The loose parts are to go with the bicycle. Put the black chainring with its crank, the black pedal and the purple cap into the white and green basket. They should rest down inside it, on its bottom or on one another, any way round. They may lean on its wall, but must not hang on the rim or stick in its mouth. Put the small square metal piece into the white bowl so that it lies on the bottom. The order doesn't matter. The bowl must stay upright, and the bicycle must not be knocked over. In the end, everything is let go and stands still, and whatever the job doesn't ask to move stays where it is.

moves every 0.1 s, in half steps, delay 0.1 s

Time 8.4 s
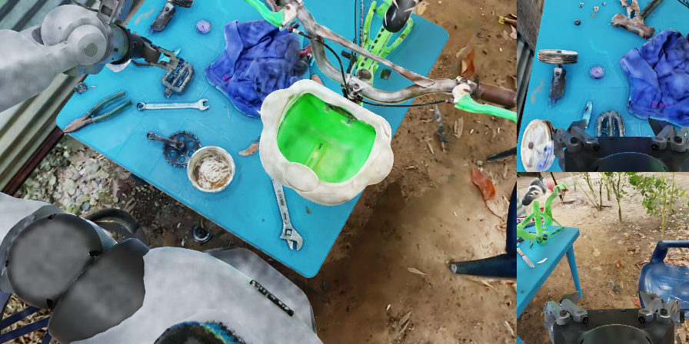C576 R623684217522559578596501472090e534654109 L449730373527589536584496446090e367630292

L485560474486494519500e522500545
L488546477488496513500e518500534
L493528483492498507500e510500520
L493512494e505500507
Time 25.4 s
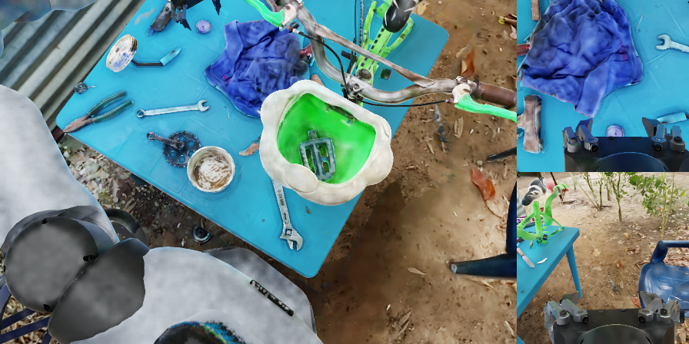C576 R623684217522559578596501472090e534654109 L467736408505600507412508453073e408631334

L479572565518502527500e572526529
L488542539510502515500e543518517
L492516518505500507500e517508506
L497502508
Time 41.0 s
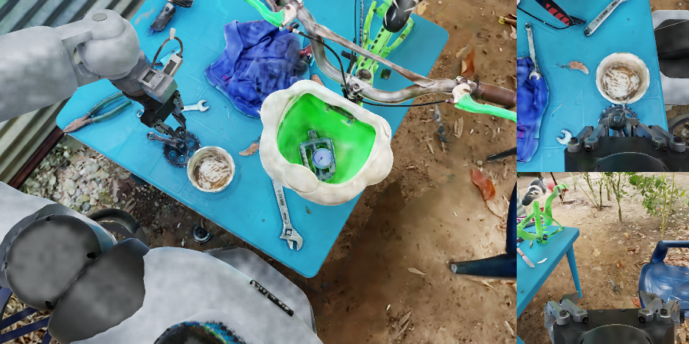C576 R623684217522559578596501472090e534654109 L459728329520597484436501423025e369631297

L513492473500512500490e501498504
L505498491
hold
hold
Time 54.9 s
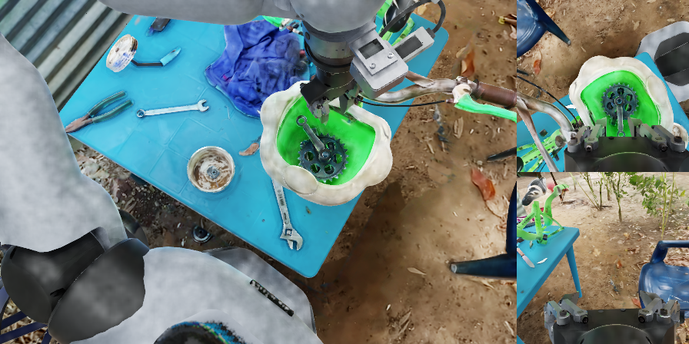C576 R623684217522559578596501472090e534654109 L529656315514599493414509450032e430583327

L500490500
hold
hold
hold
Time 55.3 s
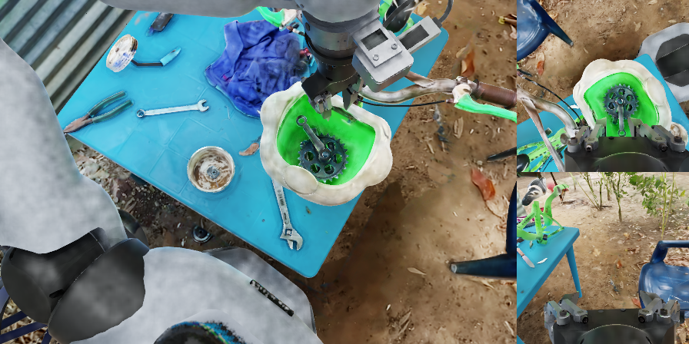C576 R623684217522559578596501472090e534654109 L529655315515599493414509450032e430582326

hold
hold
hold
hold
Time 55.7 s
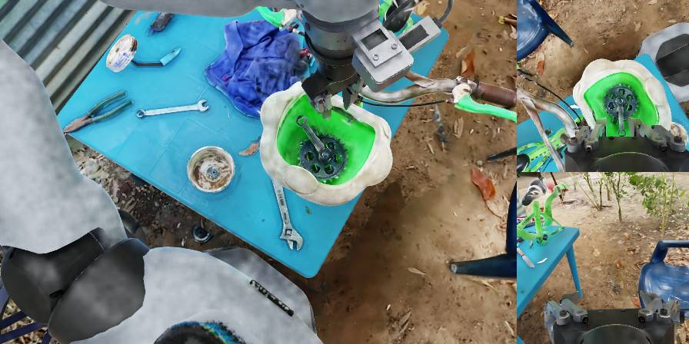C576 R623684217522559578596501472090e534654109 L529655315515599493414509450032e430582326

hold
hold
hold
hold
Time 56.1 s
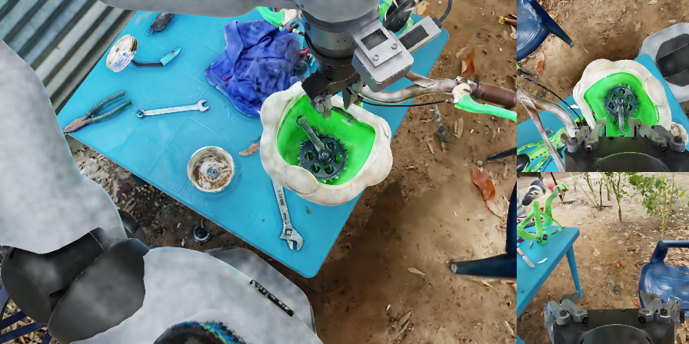C576 R623684217522559578596501472090e534654109 L529655315515599493414509450032e430582326

hold
hold
hold
hold
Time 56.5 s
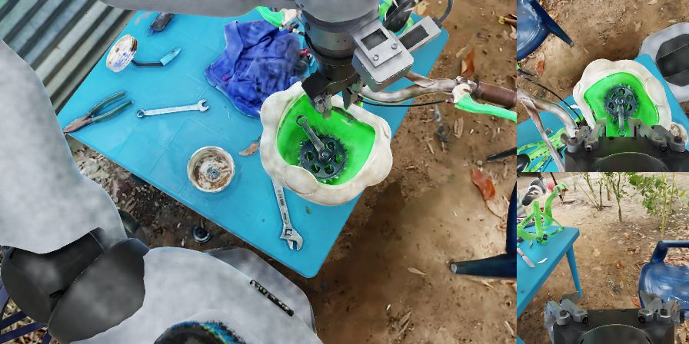C576 R623684217522559578596501472090e534654109 L529655315515599493414509450032e430582326

done
